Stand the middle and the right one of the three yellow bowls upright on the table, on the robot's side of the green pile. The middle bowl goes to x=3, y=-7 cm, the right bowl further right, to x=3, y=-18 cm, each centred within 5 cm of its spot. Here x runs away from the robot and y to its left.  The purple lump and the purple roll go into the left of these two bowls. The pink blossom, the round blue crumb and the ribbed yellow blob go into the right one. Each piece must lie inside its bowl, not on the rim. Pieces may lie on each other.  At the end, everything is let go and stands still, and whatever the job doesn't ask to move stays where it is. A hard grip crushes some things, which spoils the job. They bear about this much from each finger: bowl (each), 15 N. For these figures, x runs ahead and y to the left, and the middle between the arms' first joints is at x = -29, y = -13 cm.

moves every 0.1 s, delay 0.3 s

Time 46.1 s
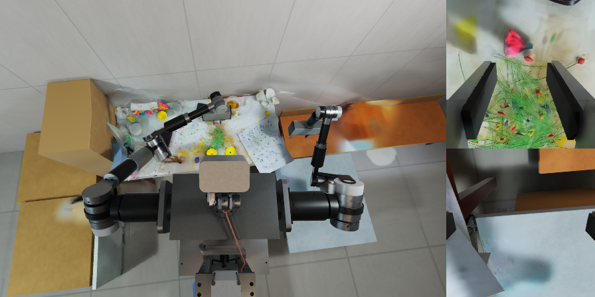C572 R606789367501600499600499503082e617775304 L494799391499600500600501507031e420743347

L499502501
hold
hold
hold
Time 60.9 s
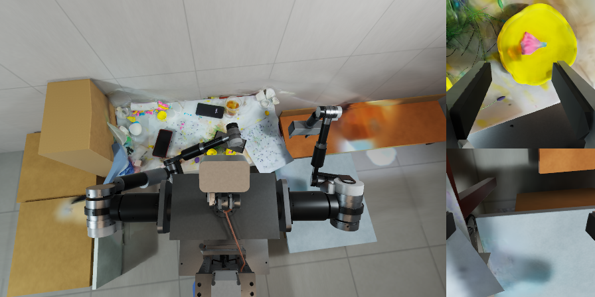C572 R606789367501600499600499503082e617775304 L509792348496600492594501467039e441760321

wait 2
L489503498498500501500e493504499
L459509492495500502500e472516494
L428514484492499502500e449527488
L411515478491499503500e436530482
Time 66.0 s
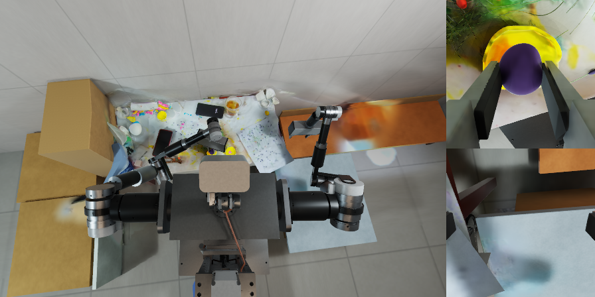C572 R606789367501600499600499503082e617775304 L487797347494599485594501466023e421764325

L500500500500500500504
L500500500500500500514
L500499500500500500509
L500491500
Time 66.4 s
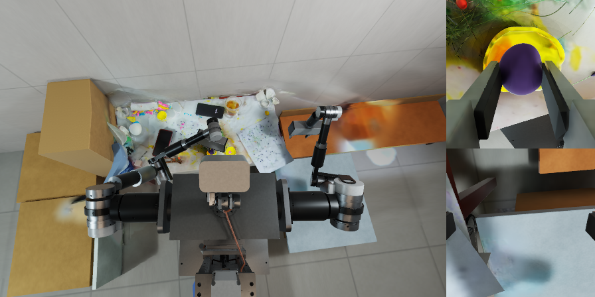C572 R606789367501600499600499503082e617775304 L487798347494599485594501466023e421764325

L500483500
L501488501
L501496501e505501497
Le503502496
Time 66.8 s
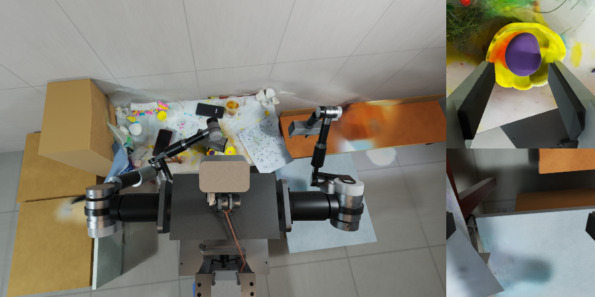C572 R606789367501600499600499503082e617775304 L487796347493599484594501466032e421764325

hold
hold
hold
L480496516502500499500e484501503
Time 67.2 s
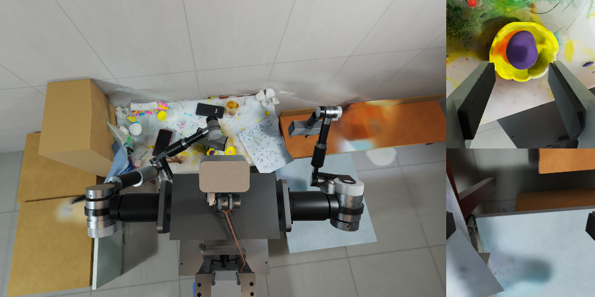C572 R606789367501600499600499503082e617775304 L487793348494599485594500466032e422764325

L433483550507499496500e446498512
L396467572513499495500e419493515
L410466557513499497500e432490511
L460483524506498499500e471495504
L492497505
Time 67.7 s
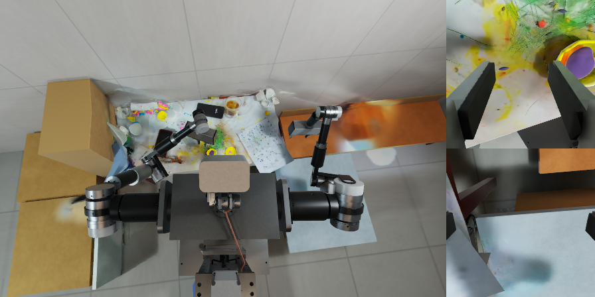C572 R606789367501600499600499503082e617775304 L469788361498600492594499466032e411764327

hold
hold
hold
R500498500500500500460
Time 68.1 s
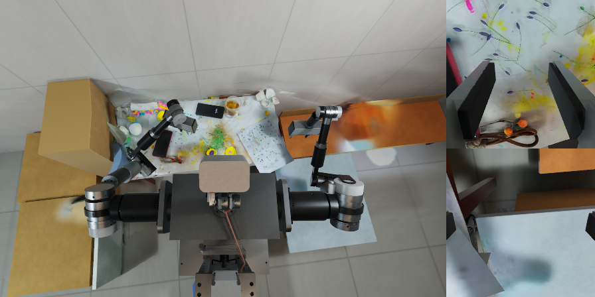C572 R606789367501600499600499503082e617775304 L451781371500600501594501467032e396761330

R500496500500500500460
R500498500500500500483
R500500500500500500494
hold
hold
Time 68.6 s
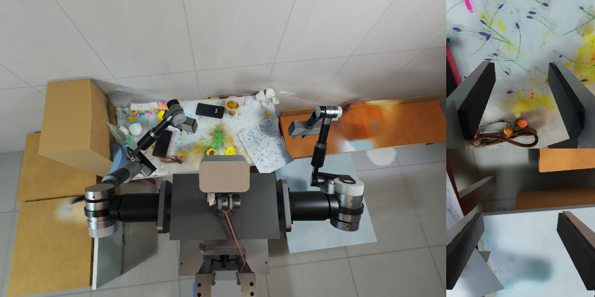C572 R606789366501600499600499503044e617775304 L452781371500600501594501467032e396761330

hold
R496501506e497499504
R487505522500499501500e488496514
R475508540e478492526
R462510553499497501500e469487536
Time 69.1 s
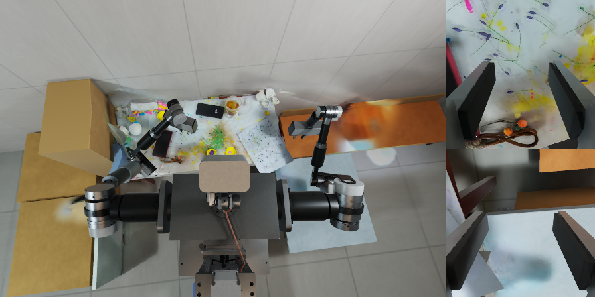C572 R606789367501600499600499503040e616774305 L452781371500600501594501467032e396761330

R453509560500495500500e464482542
R449507560500494498500e462477542
R450504554500493495500e462474539
R455501545501493494500e466475533
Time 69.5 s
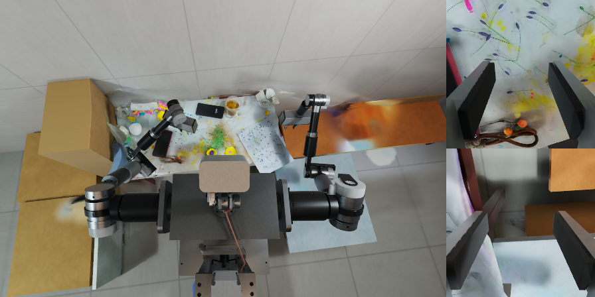C572 R594793385500600498600500506040e607770316 L452781371500600501594501467032e396761330

R465499533501494495500e474479524
R479500519500496497500e485487514
R492499507e494495505
R499499501
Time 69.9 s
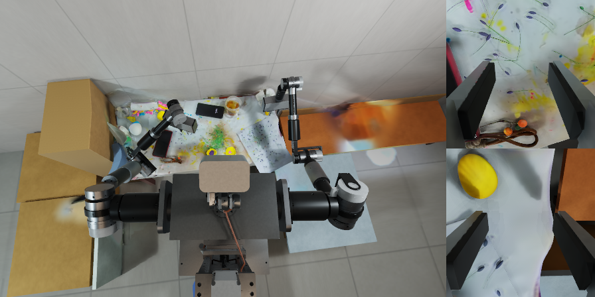C572 R574795406507600499599493515040e593761331 L452781371500600501594501467032e396761330

hold
hold
hold
R497507500e499502497
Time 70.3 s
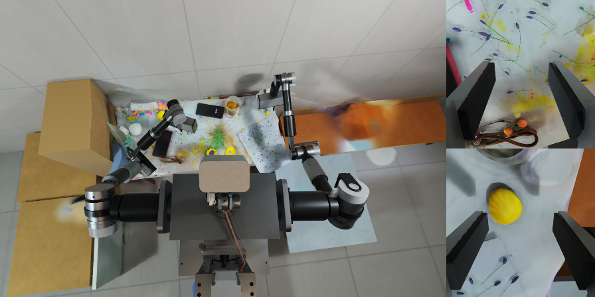C572 R571795410509600500598491518040e589758334 L452781371500600501594501467032e396761330

R493520499e497506492
R493522498e497507491
R497511497e499504495
R499503499
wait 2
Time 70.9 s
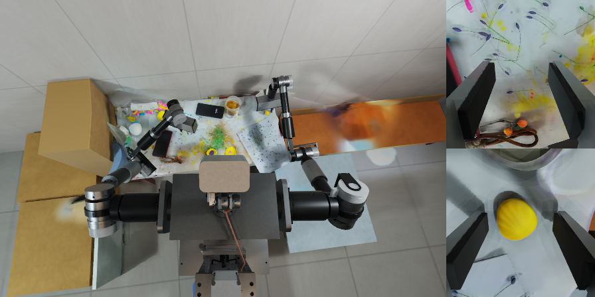C572 R569801410509600500598491518040e589759332 L452781371500600501594501467032e396761330

hold
R500501500
R500502500
R500502500
hold
R500502500
R500503500
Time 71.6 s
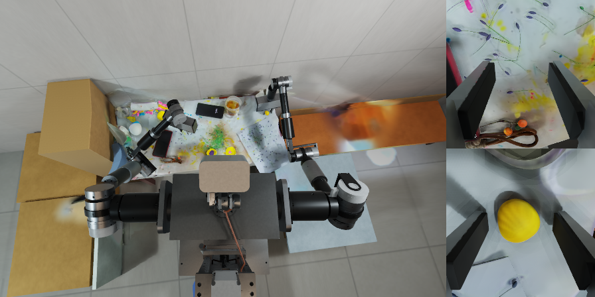C572 R568801410509600500598491518040e589759332 L452781371500600501594501467032e396761330

R500503500
R500502500
R500500500
hold
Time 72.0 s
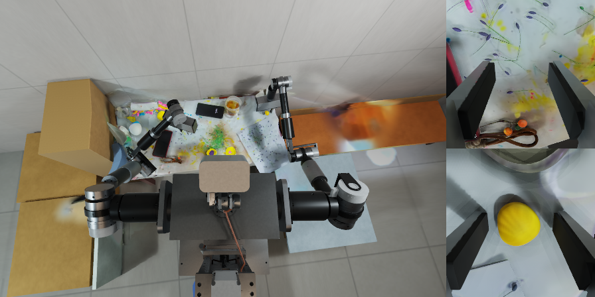C572 R568802410509600500598491518040e589759332 L452781371500600501594501467032e396761330

R500500500
hold
hold
R500501500
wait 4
R500500500500500500478
R500500500500500500478
R500501500500500500493
R500500500500500500495
R500500500500500500495
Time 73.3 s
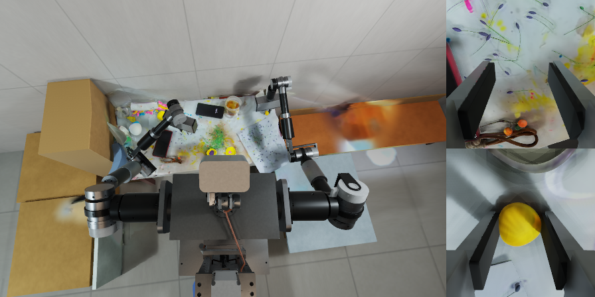C572 R568802410508600500598492518024e588759332 L452781371500600501594501467032e396761330

R500500500500500500495
R500488500500500500505
R500476500
R500484500
R500495501
hold
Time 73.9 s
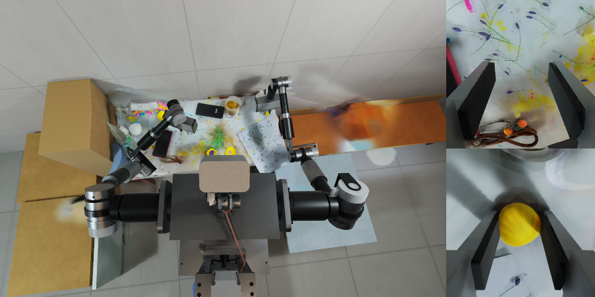C572 R568800409509600499598491518024e588759332 L452781371500600501594501467032e396761330

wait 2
R487500491500494500500e497504495
R453501465499478501500e489513482
R416501429498459502500e480522466
R397499397498447503500e474527455
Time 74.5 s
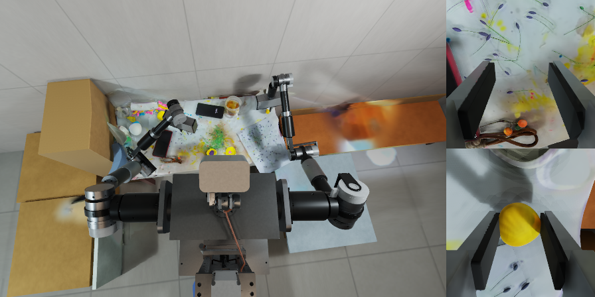C572 R568796410509600500598491518024e588758333 L452781371500600501594501467032e396761330

R400495379498444505500e474525451
R422491386498451505500e479518458
R454492422498468503500e486510473
R484498470499488501500e494504489
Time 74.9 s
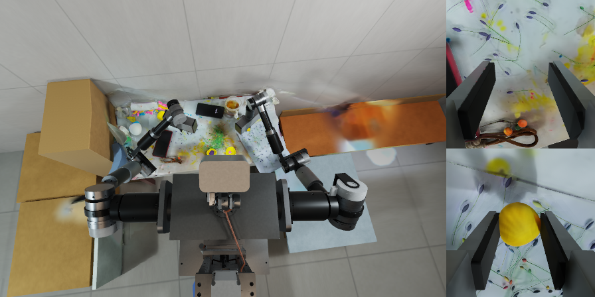C572 R538796382506600502574494567024e581766321 L452781371500600501594501467032e396761330

R497500495
hold
hold
hold
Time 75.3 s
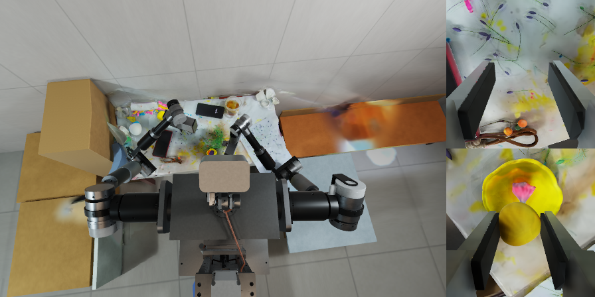C572 R515793348500600501533499594024e574771309 L452781371500600501594501467032e396761330

R498504501e501500500
R494512503e502501500
R493513503e502501499
R497506501e501500500
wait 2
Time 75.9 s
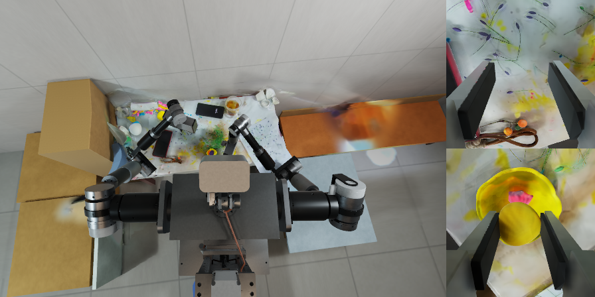C572 R514796349500600501533499594024e575771309 L452781371500600501594501467032e396761330

hold
hold
R500500500500500500514
R500500500500500500508
R500490500
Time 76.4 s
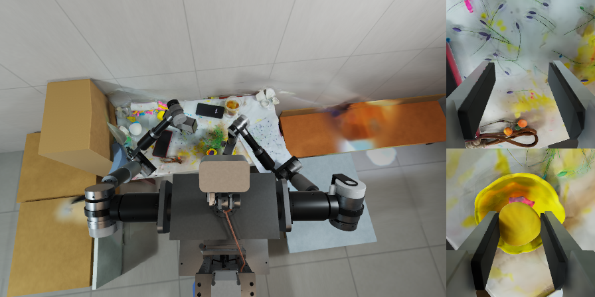C572 R513797349500600501533499594024e575771309 L452781371500600501594501467032e396761330

R500480500
R514468502e506492520
R529460504e514491525
R534458507
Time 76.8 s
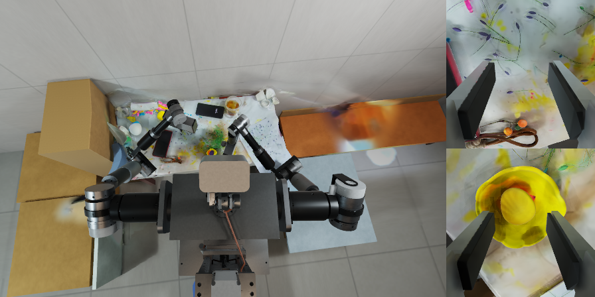C572 R514797349501600500533500594032e575771309 L452781371500600501594501467032e396761330

R534457506
R519475504
R504494502
hold
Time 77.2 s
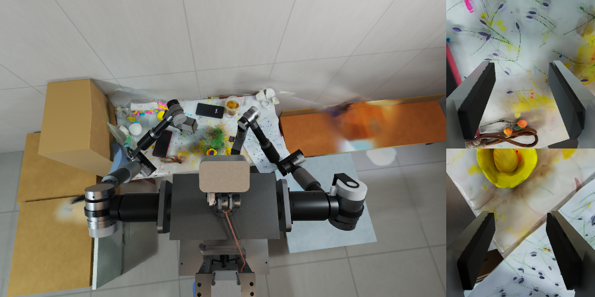C572 R525779349501600500533500594032e577767318 L452781371500600501594501467032e396761330

hold
hold
hold
hold
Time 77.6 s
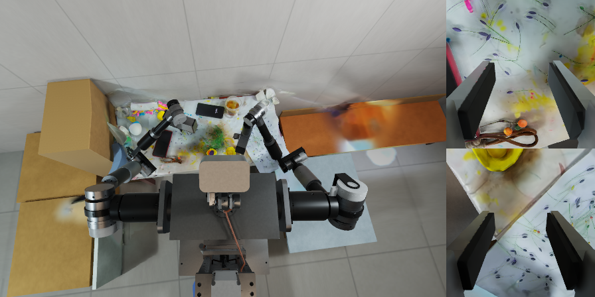C572 R528774351500600501534499594032e578765321 L452781371500600501594501467032e396761330

hold
hold
hold
hold
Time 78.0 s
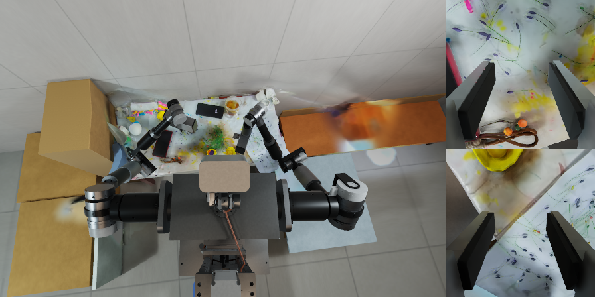C572 R528774351500600501534499594032e578765321 L452781371500600501594501467032e396761330

hold
hold
hold
hold
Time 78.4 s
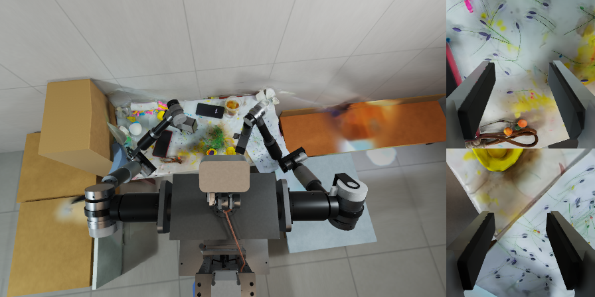C572 R528774351500600501534499594032e578765321 L452781371500600501594501467032e396761330

done
